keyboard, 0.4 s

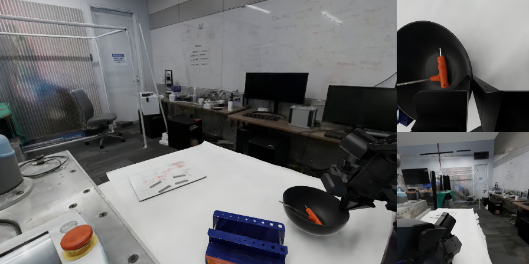R 411 406 452, -22 94 25, 96 25 -11, 2. Camera 490, -1 34 94, 100 2 0

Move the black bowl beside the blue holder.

> r7 w1 x2
